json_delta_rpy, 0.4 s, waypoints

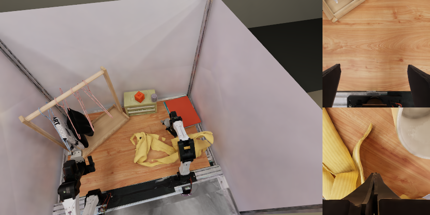R 312 -324 95, 10 8 -99, 55 -83 -1, 0. L 173 304 281, 76 0 -65, 1 -100 0, 87. Camera -198 -96 1334, 54 -12 -83, -22 -98 0

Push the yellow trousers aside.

{"right": {"position": {"x": -7.2, "y": -69.3, "z": 9.0}, "rotation": {"roll": -3.0, "pitch": 4.0, "yaw": -21.8}}, "left": {"position": {"x": -0.1, "y": 0.0, "z": -0.1}, "rotation": {"roll": -0.1, "pitch": 0.0, "yaw": 0.0}}}
